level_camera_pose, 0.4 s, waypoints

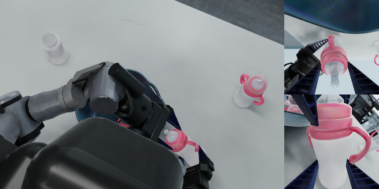R 148 962 130, 1 51 86, 81 -51 29, 60. L 92 891 159, 60 74 -30, 43 2 90, 60. Camera 1037, 0 95 31, 100 0 0
R537740282501551586581449529060 L523723290560574470543502590060

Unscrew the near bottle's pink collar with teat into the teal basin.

R537740283501551586581449529020 L521720291560574470508531595020
